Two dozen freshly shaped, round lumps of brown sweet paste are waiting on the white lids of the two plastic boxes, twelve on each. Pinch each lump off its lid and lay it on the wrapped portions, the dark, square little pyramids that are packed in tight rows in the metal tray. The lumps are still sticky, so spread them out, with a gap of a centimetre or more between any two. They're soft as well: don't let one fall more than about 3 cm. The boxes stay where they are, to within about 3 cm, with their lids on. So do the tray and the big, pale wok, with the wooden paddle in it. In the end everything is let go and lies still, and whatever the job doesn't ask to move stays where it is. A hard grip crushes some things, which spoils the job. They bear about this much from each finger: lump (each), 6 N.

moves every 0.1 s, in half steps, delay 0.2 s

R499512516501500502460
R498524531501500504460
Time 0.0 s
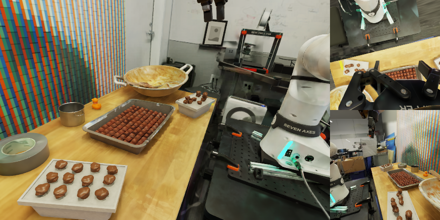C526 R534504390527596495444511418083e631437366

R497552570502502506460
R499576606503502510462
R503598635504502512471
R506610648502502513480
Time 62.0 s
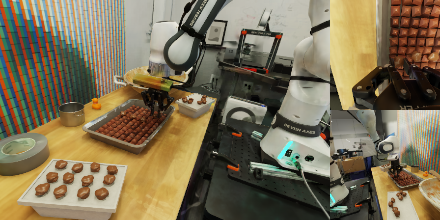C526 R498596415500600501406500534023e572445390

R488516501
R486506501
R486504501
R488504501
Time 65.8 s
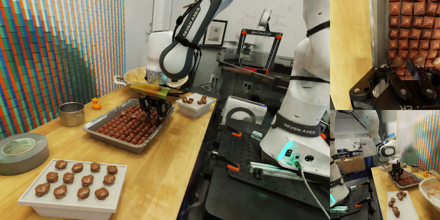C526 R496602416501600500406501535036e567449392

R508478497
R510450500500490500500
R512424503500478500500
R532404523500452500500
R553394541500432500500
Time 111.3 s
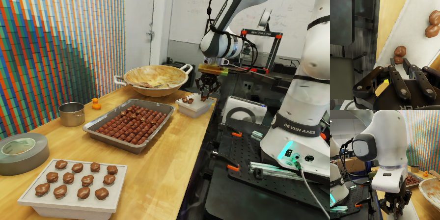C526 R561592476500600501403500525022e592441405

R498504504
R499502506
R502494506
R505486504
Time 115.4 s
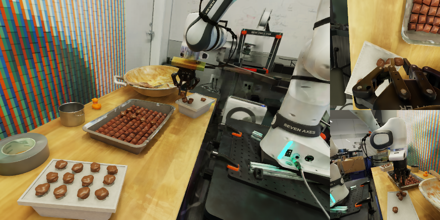C526 R525583453498600502403497524022e590439396

R353526420495502494500
R355542423497502492500
R379572441497502492500
R399596458496504491500
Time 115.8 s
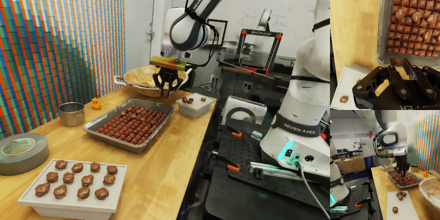C526 R504583439497600502403497524022e582441394

R434604482497504492500
R456602498496504495500
R474582502
R487560500
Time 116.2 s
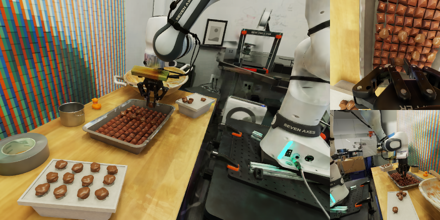C526 R492593432500600502403499524022e569448394

R488536497
R486518495
R484510495
R484508495496502501500
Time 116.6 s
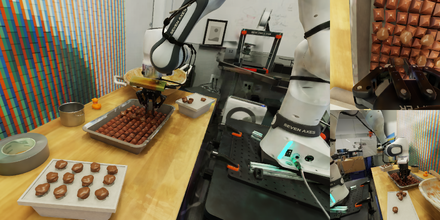C526 R491601433501600502403500524022e563452396

R486508495496502501500
R486510495494502499500
R489510496
R494510499
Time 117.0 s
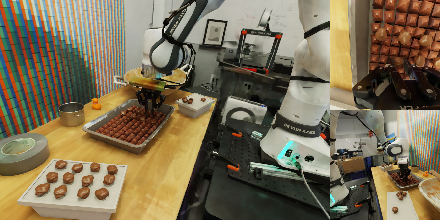C526 R491601432500600502403500524022e563453396

R500506500
hold
R504498499
R503496498
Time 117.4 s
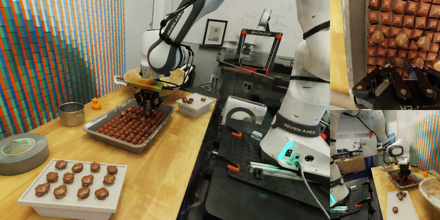C526 R489603432500600501403500525022e562454397

R502496499
R502496499
R502496499
R502496499
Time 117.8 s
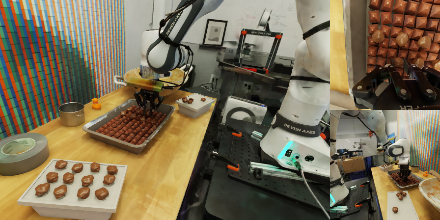C526 R489603432501600500403501525022e562454397

R502496499
R502496499
hold
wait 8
R504502499
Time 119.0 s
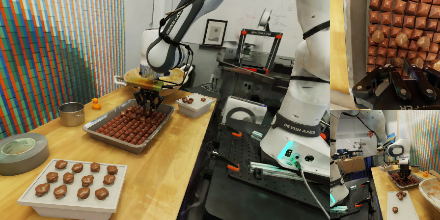C526 R489602432501600500403501525022e562454397

R504502499500500500515
R504502499500500500515
R502502499501500502513
R502500499501500502505
hold
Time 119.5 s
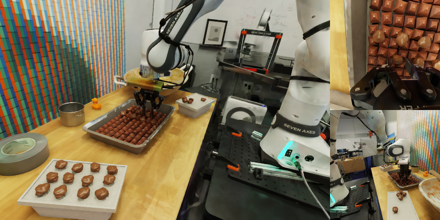C526 R489602432501600500403501525035e562454397

hold
hold
hold
R497502502
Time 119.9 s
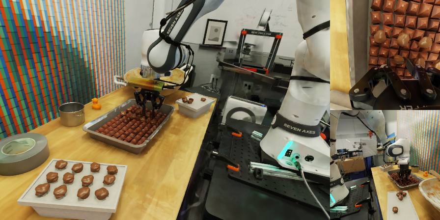C526 R490602432501600500403501525038e562454397

R497502502
hold
R502482499
R508462497
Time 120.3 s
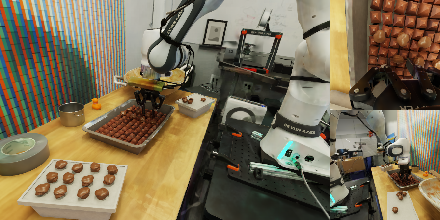C526 R490602432501600500403500525038e562453397

R525422506500494500500
R545386517499486498500
R589388546499470496500
R626402568499456496500
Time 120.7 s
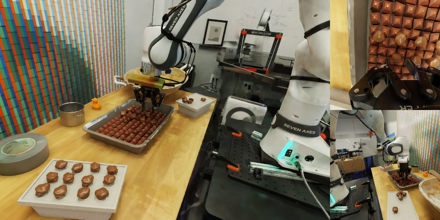C526 R489597432499600500403499523038e566451396

R662440586501444494500
R682470594501438494500
R687488590501434494500
R680494588502432496500
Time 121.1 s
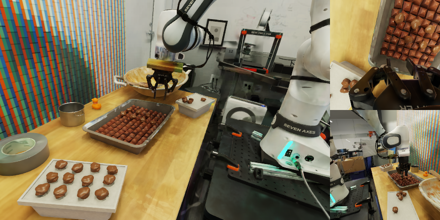C526 R504585442498600500400498503038e580442395

R670494588502432499500
R665492587502432499500
R651490582503434500500
R637490577503436500500
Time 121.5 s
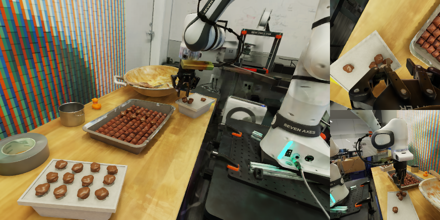C526 R531585455500600499404500470038e591439397

R611492565504446499500
R589492553504456499500
R562494539504472499500
R543494531503482498500
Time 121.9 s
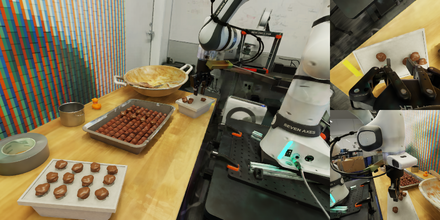C526 R551584466500600499417499444038e598437398

R524494522503490498500
R513494518503494498500
R508494514
R508494514
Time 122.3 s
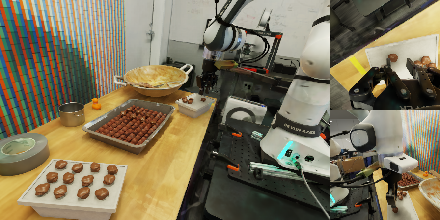C526 R557584469500600499422499438038e599437398

R508494514
R508494514
R507494512
R506494511
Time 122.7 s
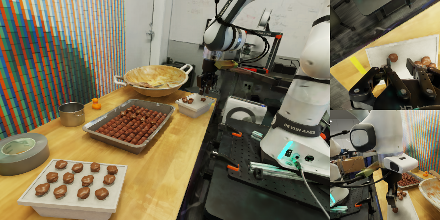C526 R558584469500600499422500437038e599437398

R503496508
R501498504
hold
hold
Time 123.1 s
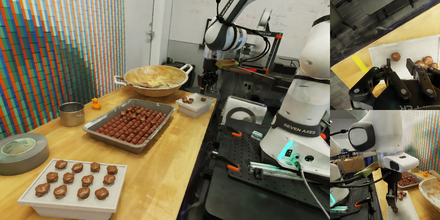C526 R559583470500600500423501436038e600437398

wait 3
R495512504
R495524506
R495540506
R494554505
R492558503
R491556502
R490546503
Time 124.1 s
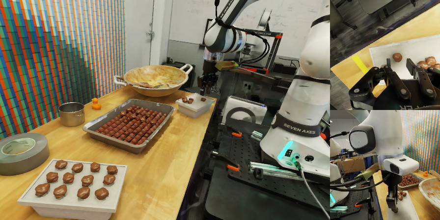C526 R559586471501600501423501437038e598437400

R491536504
R494524502
R496518498
R496512498498498504486
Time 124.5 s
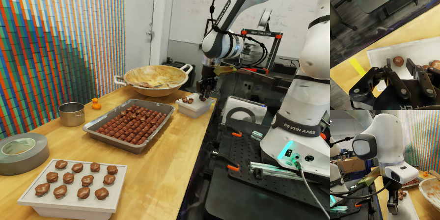C526 R559591471502600501423502437038e594439403

R496512498498498504486
R496512498500500503488
R496512498
R496512498
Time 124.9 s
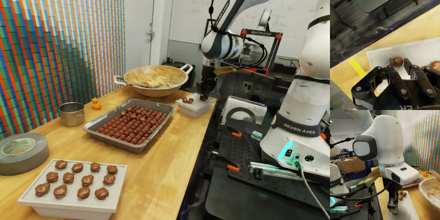C526 R559592471501600501423501436025e594440404

R498512497
R498510497
R498510497
R499506496
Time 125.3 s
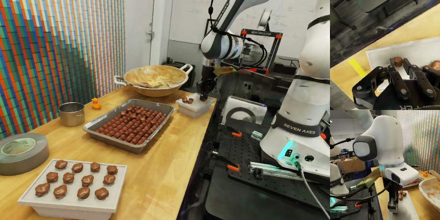C526 R559592471501600501423501437023e593440404

R499506496
R499502496
R502494493
R504486489
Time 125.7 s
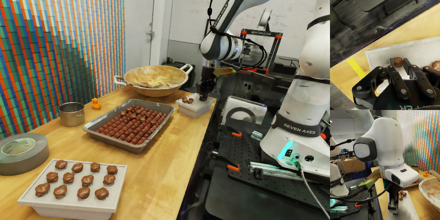C526 R558593471500600501423501437024e593440404

R504474489
R504462489
R502458493
R502456496
R504460495
R506468495
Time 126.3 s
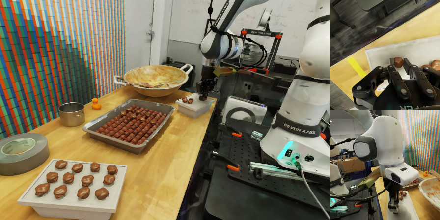C526 R558592471500600501423501436024e593440404

R508472494
R509476496
R511478494
R509478496
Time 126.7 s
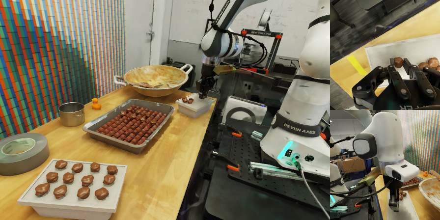C526 R557590471499600501423500436024e595439403

R508478497
R505484496
R502490496
R499498496
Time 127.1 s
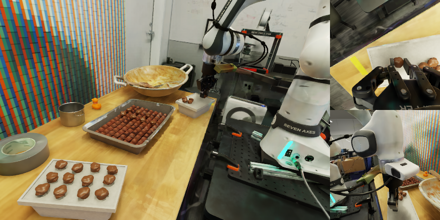C526 R558588471500600501423501437024e596438401

R499504496
R499506498
R500506500
R500504503
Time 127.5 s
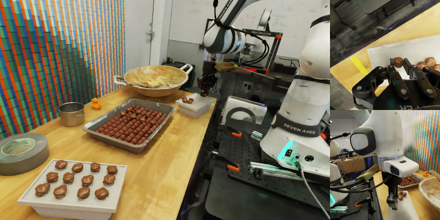C526 R558587470500600500423500437024e598438400

R501504504
R499504506
R498504504
R498504504
R498504504
R498504504
R498504504
R498502504
R498502504
R496500505
R498500504
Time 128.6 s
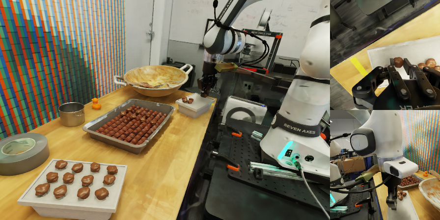C526 R559587470501600500423500437024e597438400

R498500504
hold
R491488492
R484476482
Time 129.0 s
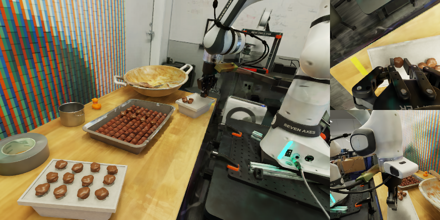C526 R559587470500600501423501437024e597438400

R448476457
R415474433
R385478406
R370482390
